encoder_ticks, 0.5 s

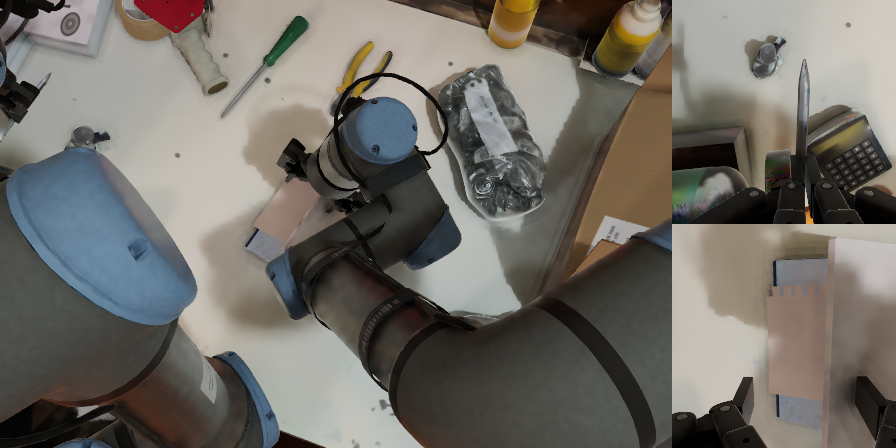R joints -39 -126 -106 -20 99 64, 486 207 116, 7 33 -94, -19 -92 -34, 70. L joints -36 -96 -111 -63 90 59, 393 580 278, 0 0 -100, -10 -100 0, 4. Camera 70 14 1135, 35 13 -93, 35 -94 0
1609,612,845,1822,3173,2776,70,1638,958,784,1330,3073,2718,4

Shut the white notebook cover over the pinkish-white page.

1630,506,916,1860,3167,2796,70,1638,958,784,1330,3073,2718,0
